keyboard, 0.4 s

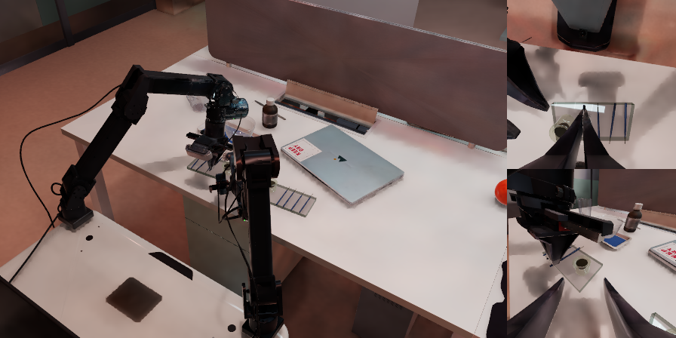R -54 892 1078, -25 28 93, 97 0 26, 58. L -123 893 1116, -12 97 -23, -89 0 45, 2. Camera 940, 0 63 78, 100 0 0

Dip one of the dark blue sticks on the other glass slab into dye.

L> d1 w1 x2
